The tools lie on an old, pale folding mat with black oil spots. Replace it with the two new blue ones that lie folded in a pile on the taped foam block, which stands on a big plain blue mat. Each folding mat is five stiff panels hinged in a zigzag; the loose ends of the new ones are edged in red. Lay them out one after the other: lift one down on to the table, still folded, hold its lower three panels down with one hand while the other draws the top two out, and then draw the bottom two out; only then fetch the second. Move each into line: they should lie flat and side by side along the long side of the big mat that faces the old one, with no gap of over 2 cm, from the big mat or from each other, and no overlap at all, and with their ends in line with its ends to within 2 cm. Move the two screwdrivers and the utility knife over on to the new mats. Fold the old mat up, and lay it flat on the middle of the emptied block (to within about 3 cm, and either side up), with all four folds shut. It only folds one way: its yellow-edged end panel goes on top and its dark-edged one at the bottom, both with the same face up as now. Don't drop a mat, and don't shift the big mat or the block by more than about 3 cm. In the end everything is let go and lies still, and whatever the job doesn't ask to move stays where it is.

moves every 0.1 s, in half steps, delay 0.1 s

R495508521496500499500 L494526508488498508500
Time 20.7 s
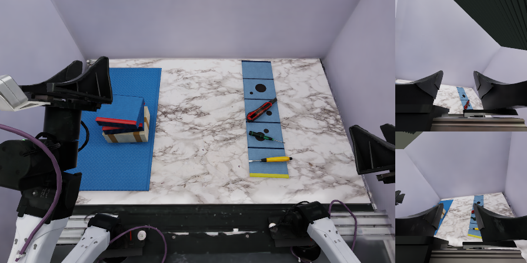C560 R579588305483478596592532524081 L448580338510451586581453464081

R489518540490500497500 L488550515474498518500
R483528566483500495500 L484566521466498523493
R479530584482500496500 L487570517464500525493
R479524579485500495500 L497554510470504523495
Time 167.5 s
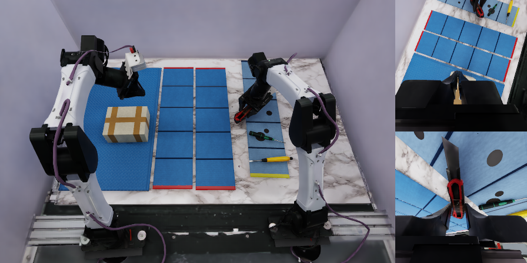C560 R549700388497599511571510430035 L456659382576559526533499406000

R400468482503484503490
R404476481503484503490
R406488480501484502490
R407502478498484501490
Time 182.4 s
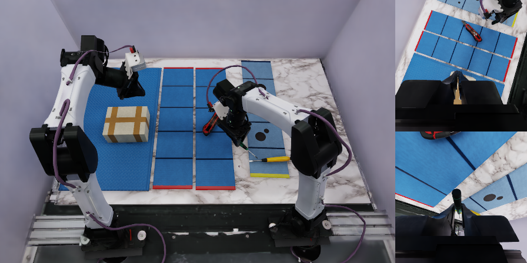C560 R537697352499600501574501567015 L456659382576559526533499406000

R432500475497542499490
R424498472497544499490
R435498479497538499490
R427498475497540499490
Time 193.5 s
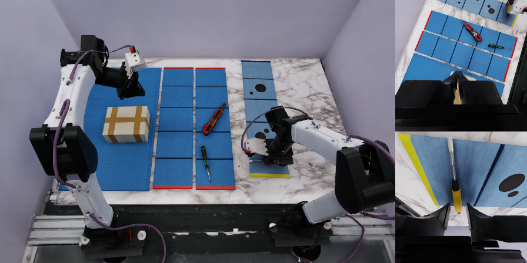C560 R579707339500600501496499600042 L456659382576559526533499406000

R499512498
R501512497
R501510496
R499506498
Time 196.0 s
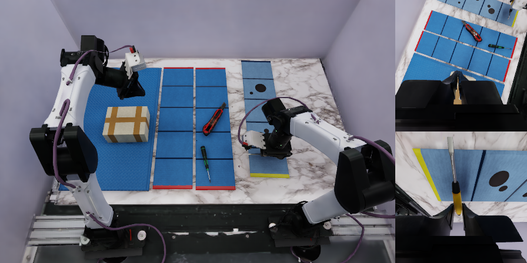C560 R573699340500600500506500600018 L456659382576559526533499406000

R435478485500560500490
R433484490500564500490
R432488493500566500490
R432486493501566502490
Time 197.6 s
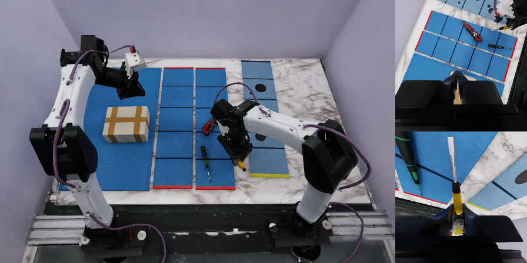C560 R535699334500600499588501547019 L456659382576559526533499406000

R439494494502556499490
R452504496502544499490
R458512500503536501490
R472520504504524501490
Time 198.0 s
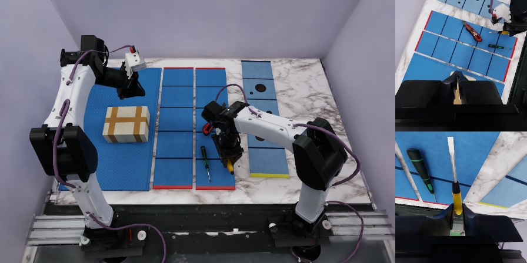C560 R528701332501600497597500524019 L456659382576559526533499406000

R477522508505516502490
R481524507505510502490
R488520502504508501490
R490518501504506501490
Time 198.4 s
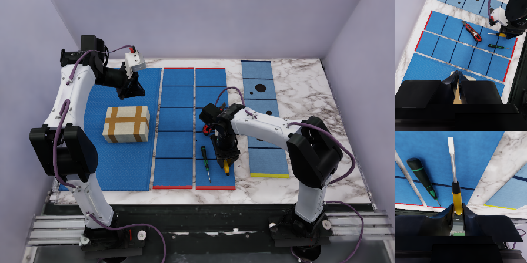C560 R526704333500600498598500519019 L456659382576559526533499406000

R490516501
R491516503
R492520501
R492520501
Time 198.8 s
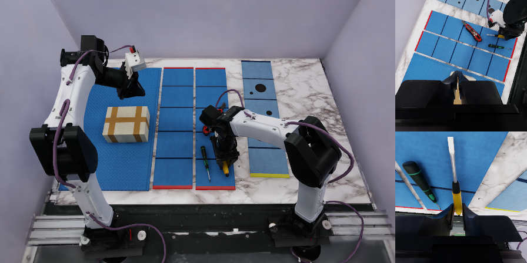C560 R526706333500600498598501518018 L456659382576559526533499406000

R494514500
R492508503
R492502503
R494502500
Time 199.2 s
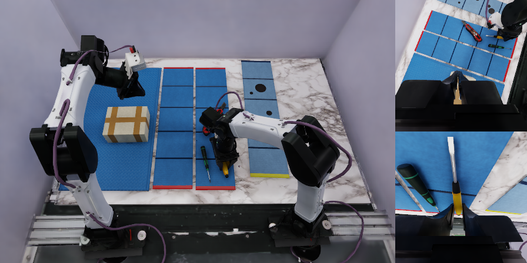C560 R526708333500600498598501518018 L456659382576559526533499406000

R494502500
R494502500
R496500499
hold
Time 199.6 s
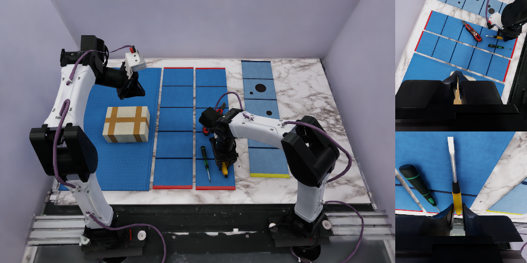C560 R525709333499600499599501517018 L456659382576559526533499406000

hold
hold
R501500504
hold
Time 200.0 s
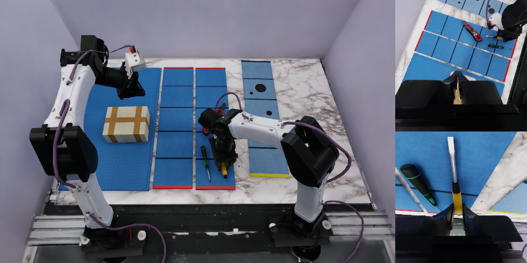C560 R525709333499600499599501516018 L456659382576559526533499406000

hold
hold
hold
R500500500500498500516
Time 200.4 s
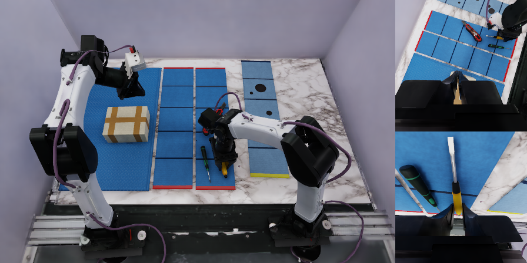C560 R525709333500600500599500516018 L456659382576559526533499406000

R500500500500498500516
R500500500500498500515
hold
hold
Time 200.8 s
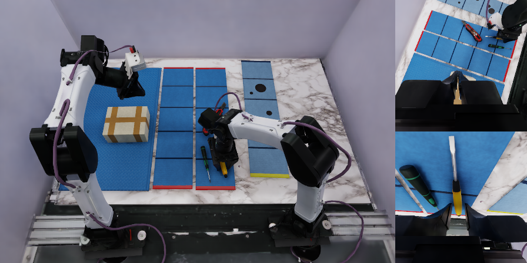C560 R525709333500600500599500516033 L456659382576559526533499406000

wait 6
R503470501
R504440501
R506412500499502503500
R525398504501504508500 L509502497497498499500
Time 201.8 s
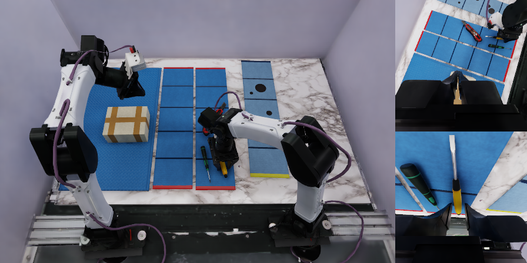C560 R525707333501600499599500517033 L456659382576559526533499406000

R547394502501506515500 L519506493495496498500
R548412498499506515500 L517506494495496498500
R566438500497508520500 L532506489490492497500
R576468494494506524500 L550500486489490498500
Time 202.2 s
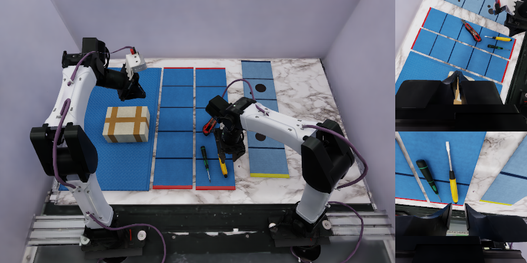C560 R529695335496600502599504515033 L456662382576559526535495407000

R583486489492506524500 L559502481487488498500
R584488498496506531500 L569504480484484497500
R573486508502504535500 L571506479480480497500
R574492510503502539500 L574510482478476497500
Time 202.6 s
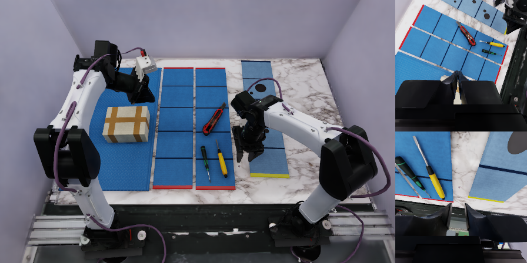C560 R544695335489599497599512508033 L465663378577560523539486409000

R550490508505500532500 L556504491484480497500
R549492506505500532500 L558506490484480497500
R551492507506498534500 L558506490484478497500
R566494506505500538500 L569510484480476497500
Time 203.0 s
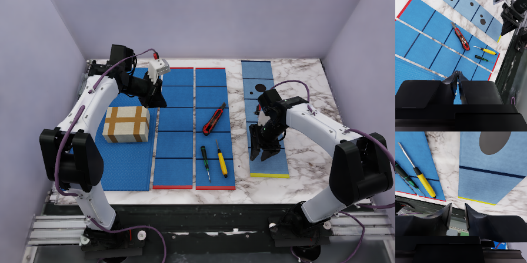C560 R555696336477597497597523503033 L475666374576561522545474414000

R556492508507502531500 L559504487486480496500
R553492505508500533500 L562502489486478496500
R551492505508498535500 L561502491484476497500
R563494505507500538500 L572506487482474496500
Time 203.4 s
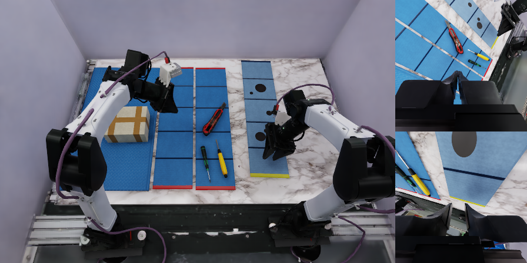C560 R566697338466594499594534499033 L484669371575562520551464422000

R554496502504502530500 L561502491486480496500
R543504495501498532495 L564506488483478495500
R537506495501496532495 L566506489482474496500
R542506500499500534500 L574512486479472495500
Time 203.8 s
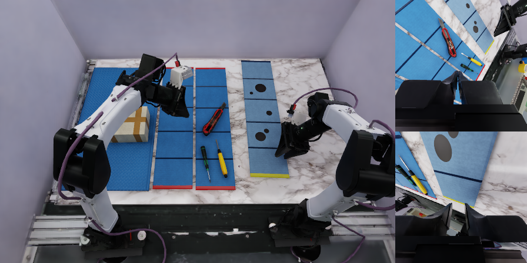C560 R578698340456590503590544497031 L494671367575563519556455431000

R537512504502502529500 L587516482476472494500
R520514510505500526500 L591518482476472494500
R503514508506498523500 L585520489476470494500
R495506510507500519500 L587526488475470494500
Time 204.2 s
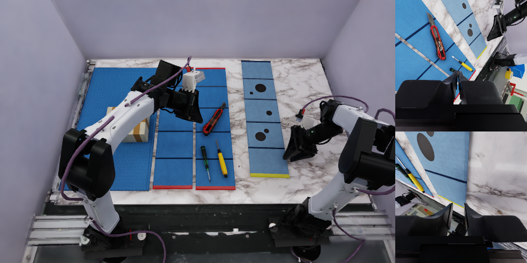C560 R585704339447585500585552495029 L508672361575564518561444444000

R495496510507502514500 L590534489470468494500
R493488511508504512500 L586542491469470496500
R493486509508504512500 L589546487469470496500
R493486509506504511500 L591542489469468496500
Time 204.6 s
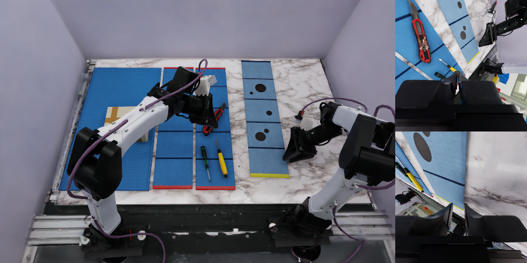C560 R585705340446584500584554496029 L519674357575564517565436458000

R492486507506504511500 L590534491473470495500
R491488505503504509500 L595528492474468492500
R493490505503502508500 L597524493476468492500
R497492503 L597516497478468491500
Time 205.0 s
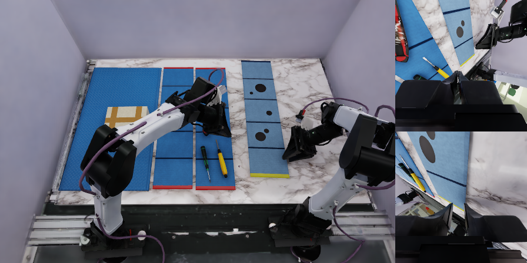C560 R584705340443582503582557495029 L530681352573567513568430477000

R498494501 L601514498479470488530
R500496500 L604512499479470488530
L596512502481470488525
L588520503481472490522
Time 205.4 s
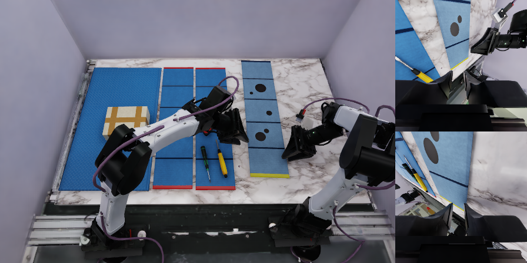C560 R584704341442581504581558496029 L543685347573567512568427496029

L576524505486476490520
L567524510490478491515
L552516514497482492500
L542514517502486493500
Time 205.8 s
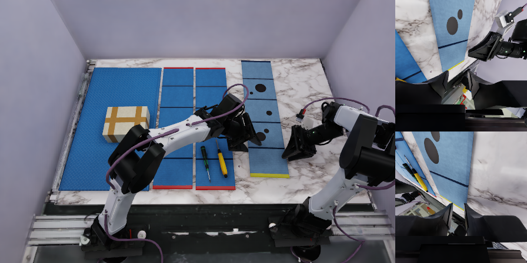C560 R584704341442581503581559495029 L551690345573568511567427511049

L534512518506490492500
L530516519508492493500
L527522516507494495500
L523528511505494496500
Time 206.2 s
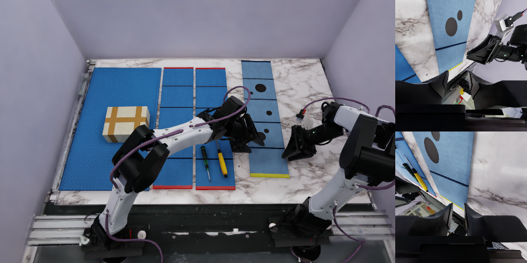C560 R584704341441581503581559495029 L554691345574566512565425514049

L522530509506496498500
L522532507506496498500
L518532504506496498500
L517530505504496501500
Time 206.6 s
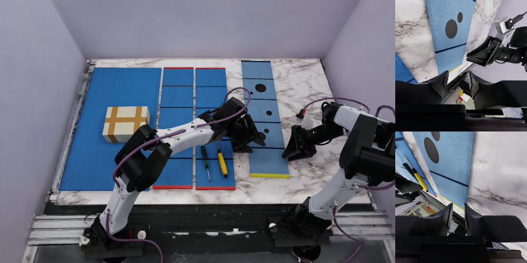C560 R584704341441581503581559495029 L555693346575565512564424514049

L514526504504496501500
L512524504504496501500
L512522504504496501500
L512522504506496500500
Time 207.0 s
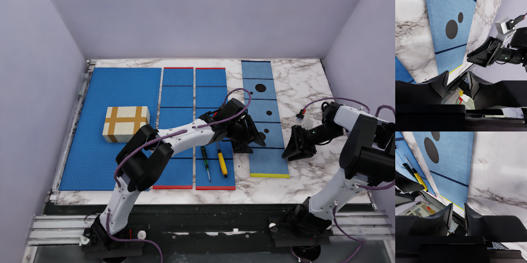C560 R584704341441581503581559495029 L555693346575565513563424515049

L511522502504498501500
L509522501
L504518501
L501508502
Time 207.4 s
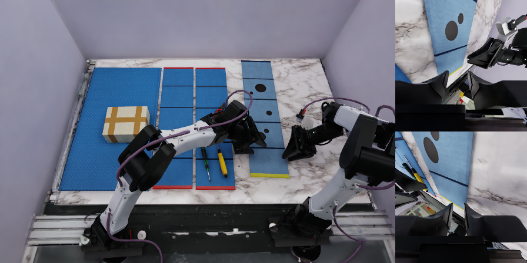C560 R584704340442581503581558495029 L557696346575565514563424514049

hold
L499496503
L498496501
L498496501
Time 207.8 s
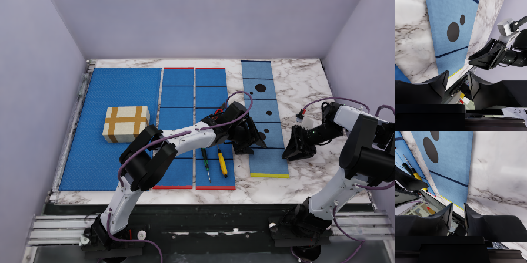C560 R584704340442581503581558495029 L557697346575565515564424514049

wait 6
R501506504 L501512504
R505514507 L506528504
R505520509 L508542506
R507526508 L509550507
R507528508 L508548506
R505530507 L508540506502498499500
R504530505 L508530506
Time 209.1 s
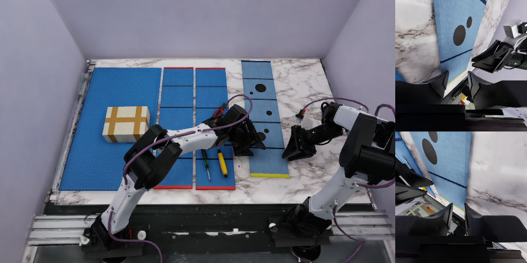C560 R584705341442581503581558496029 L558702347574566514564425514049

R503530503 L508526504
R503528501 L507524502
R501532497 L506522500
R501534496 L504520499
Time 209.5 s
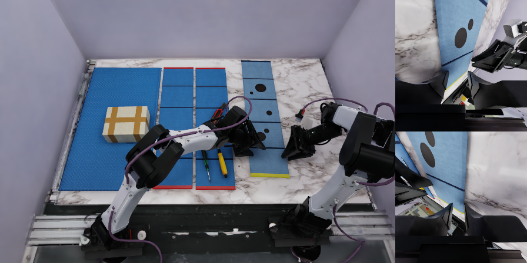C560 R585707342442582504581558497029 L558704348575564516563423513049

R500536494 L503520497
R499532490 L501520497
R498528488 L501522497
R497524486 L501520496
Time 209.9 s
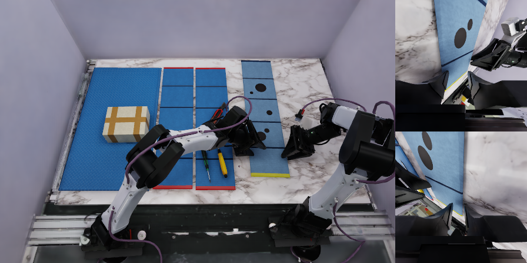C560 R585708343443582505582558497029 L559704348576563516562423513049

R497522484494500502500 L498520494
R496522482494500502500 L495520493498500505500
R497520484494500502500 L495520493496500508500
R497520484494500502500 L493520492496500508500
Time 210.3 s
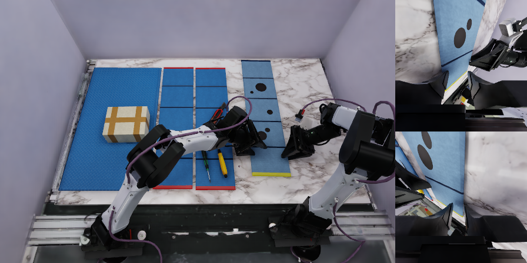C560 R585709344442581506581558497028 L559704349576562517561422513049

R495520485494498500500 L493520492496500508500
R495520485494498500500 L494520494496500508500
R495520485493496498500 L494520494496500508500
R497520484493498498500 L494518494496500508500
R495520485493496498500 L494518494496500506500
R497520484493498498500 L494518494496500506500
R497520484493498498500 L495516493498500505500
R497520484493498498500 L495516493498500505500
R497520484493498498500 L494516494498500505500
R495520485493496498500 L494516496498500505500
R497520484493498498500 L494516496498500505500
R497520484493498498500 L494516496498500505500
R497520484493498498500 L494514496
R495520485493496498500 L494514496
R495520485493496498500 L494514496
R497520484493498498500 L494514496
R495520485493498498500 L494514496
R492520484493498498500 L494516496
R490520484493498498472 L494514496
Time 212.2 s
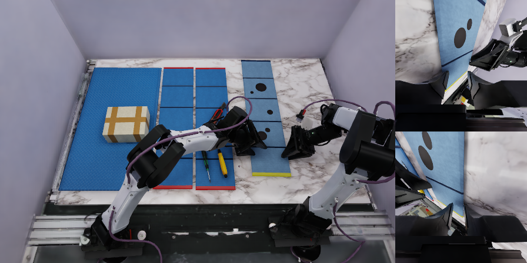C560 R585709344442581507581559496028 L560704348576562517561422513049

R492520484493498498472 L494514496
R486514486492498503482 L494514496
R480510486492498507491 L494514496
R480510486492498507491 L494514496
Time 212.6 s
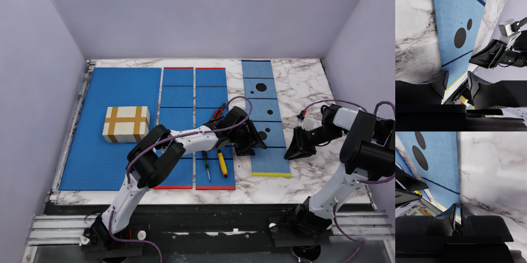C560 R587710343444583507583556497010 L560704348576562517561422513049

R480510486492498507491 L496514495
R480508486492498507491 L494514496
R480508486491498505491 L496514495
R480508486491498505491 L494514496
R480508486492498507491 L494514496
R480510486492498507491 L494514496
R480508486492498507491 L496514495
R480508486491498505491 L496514495
R480508486491498505491 L494514496
R480508486492498507491 L494514496
R480508486492498507491 L494514496
R480508486491498505491 L494514496
R480508486491498505491 L494514496
R480508486492498507491 L496514495
R480508486492498507491 L483488495
R480508486492498507491 L471460497
R480508486491498505491 L469456496
R481500488491498505491 L456432496
R487492492494498502491 L448406502
R500500500500500500491 L500500500500500500500
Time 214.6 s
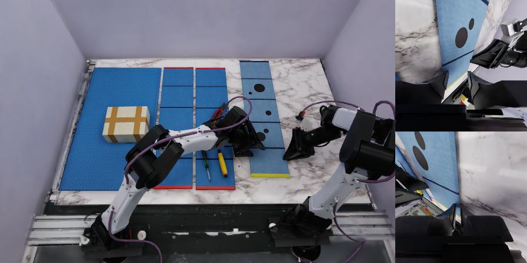C560 R586710342442581505581558496010 L557704346573567515565425515049

R500500500500500500491 L500500500500500500500
L515488512506500492500
L517490517507498491500
L517490517507498491500
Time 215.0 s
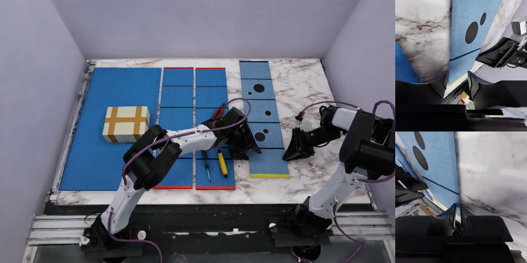C560 R585710342442581505581559496009 L554706344570571512569430517049

R500494500 L508470516507498491517
R500490500 L497448516507498491517
R501482502 L480426516507498491513
R502472506 L462406513506498494500
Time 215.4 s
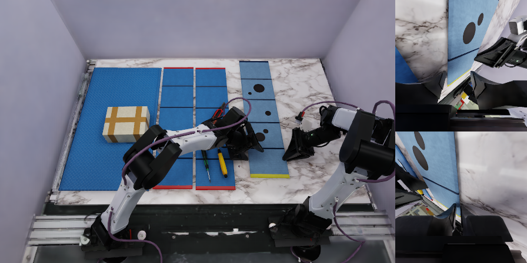C560 R585710342442581505581559496009 L554705345570570512568429517064

R502470506 L458400513506498494500
R501450510 L453378517508500487500
R503432516 L459356527513500472500
R505434520 L475354537518498466500
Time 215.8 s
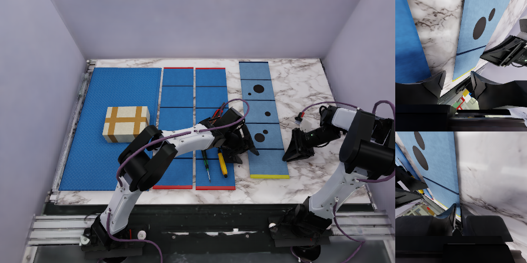C560 R585709341441581503580559495009 L548705341565576509573435520065

R507442519508502497492 L493358539520500465500
R505432521508502497492 L512364540525502451500
R506414528508502497492 L517374541527504439500
R506398547509502497492 L518374545530504428500
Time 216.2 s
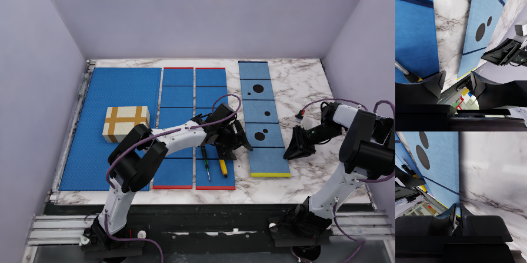C560 R585705342440580501580560494009 L543702343566574511572434521065

R504412541511502496492 L526362548532502434500
R502432525509502497492 L530350553532500440500
R498450507504504499492 L530354549529500451500
R499456504504504499492 L524360544528500458500
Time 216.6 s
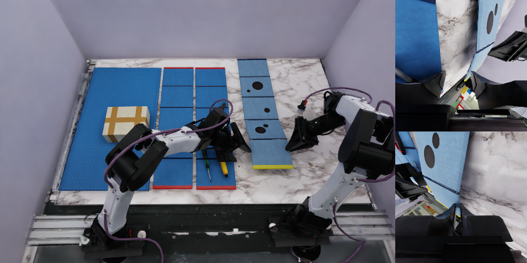C560 R585699347441581502581559497009 L543703343575565511563425520065

R501442521508504497492 L520364544527500452500
R502434529509504497492 L518366545528500448500
R503428537509504497492 L516370545529500443500
R501434534508504497492 L516380539527502446500
